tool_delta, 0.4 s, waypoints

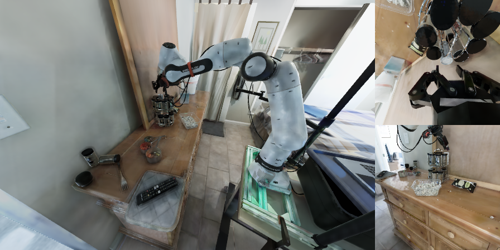R -205 249 872, -31 85 43, -82 0 -58, 56. Camera 801, 2 54 84, 100 -4 0

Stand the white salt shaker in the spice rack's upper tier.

R482499415500502501531
